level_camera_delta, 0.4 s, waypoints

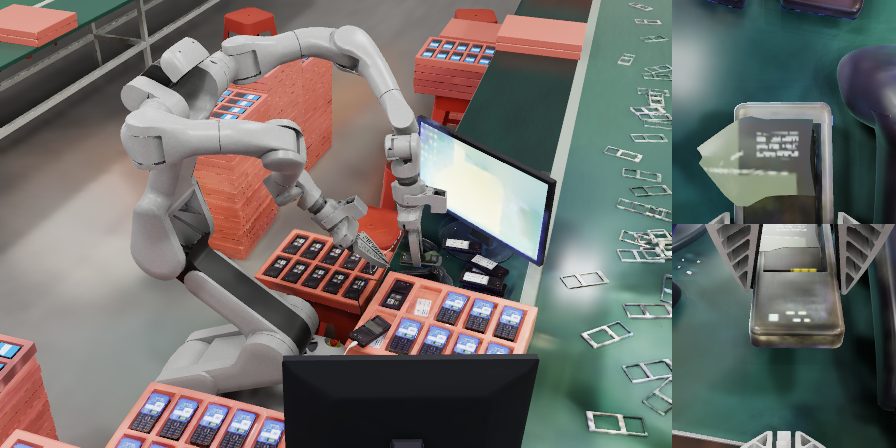R 129 1247 1633, 72 68 -14, -18 -1 -98, 7. L 224 1208 1610, 16 99 -4, -19 0 -98, 45. Camera 1266, 0 56 83, 100 0 0

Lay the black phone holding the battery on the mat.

R500500500500500500493 L496526504500500500493
